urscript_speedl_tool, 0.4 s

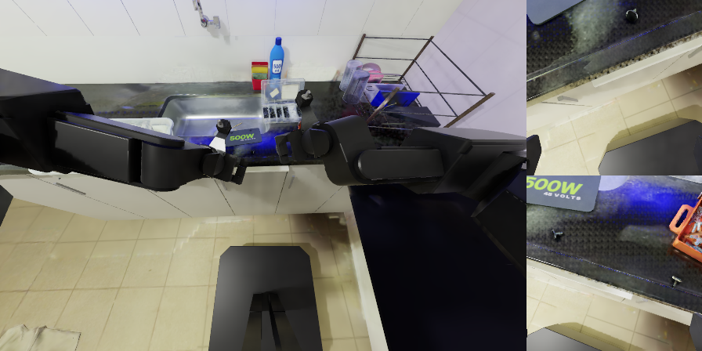R 92 314 282, -23 77 59, 93 0 36, 99. L -102 371 245, 17 86 48, 94 0 -34, 99. Base. Camera 468, 1 87 50, 100 -1 0

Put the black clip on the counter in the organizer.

speedl(in_tool([0.000, 0.000, 0.000, 0.00, 0.00, 0.00]), a=5) # right
rq_move(2) # right
speedl(in_tool([0.000, 0.000, 0.000, 0.00, 0.00, 0.00]), a=5) # left
rq_move(3) # left
set_base([0.049, 0.008, -0.010])
